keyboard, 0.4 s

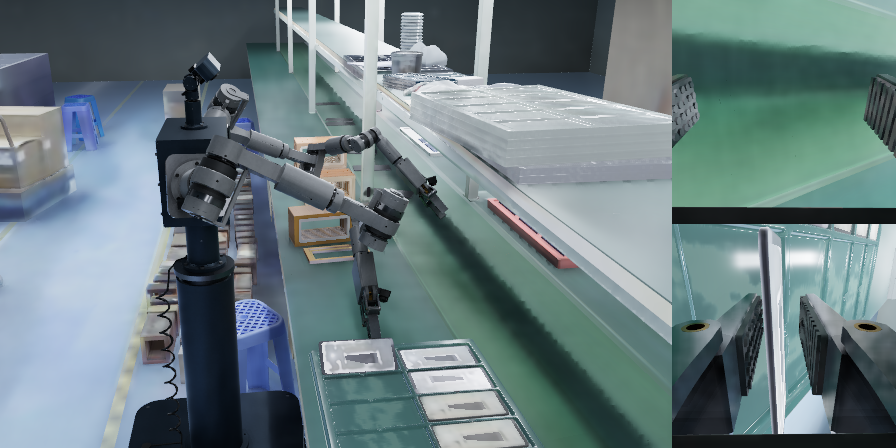R 88 770 1366, 12 57 -81, 8 -82 -57, 20. L 321 656 1883, 63 64 -44, -10 -50 -86, 81. Camera 829, 0 34 94, 100 0 0

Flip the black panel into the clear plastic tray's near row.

R> f4 w1 i2 j1 L> x1
